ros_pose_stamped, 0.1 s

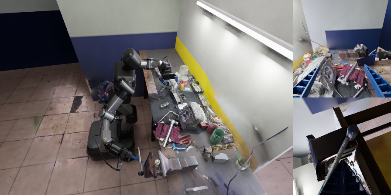R 55 -761 67, 83 -51 -21, -2 35 -94, 0. L 369 -260 312, 3 -100 0, -100 -3 -1, 100. Camera 36 -1163 1060, 10 71 -70, 99 -14 0
right_pose: {position: {x: 0.0550, y: -0.7614, z: 0.0675}, orientation: {x: -0.275, y: 0.727, z: -0.499, w: 0.384}}
right_gripper: {position: 0.0000}
left_pose: {position: {x: 0.3695, y: -0.2595, z: 0.3115}, orientation: {x: 0.506, y: -0.495, z: 0.508, w: 0.491}}
left_gripper: {position: 0.1001}

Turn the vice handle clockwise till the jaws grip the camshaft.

right_pose: {position: {x: 0.0540, y: -0.7680, z: 0.0792}, orientation: {x: -0.273, y: 0.725, z: -0.502, w: 0.385}}
left_pose: {position: {x: 0.3695, y: -0.2594, z: 0.3117}, orientation: {x: 0.506, y: -0.495, z: 0.508, w: 0.491}}
left_gripper: {position: 0.1007}
